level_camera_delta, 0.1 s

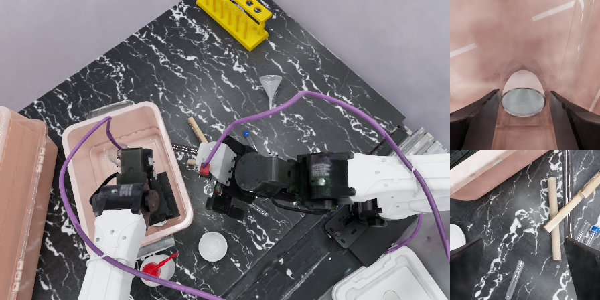R -2 651 135, -73 65 21, 25 -3 97, 89. L -152 737 74, -6 99 15, 94 1 34, 57. Camera 776, 0 95 30, 100 -1 0

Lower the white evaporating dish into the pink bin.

R502511465500494499499 L500500500500500500501
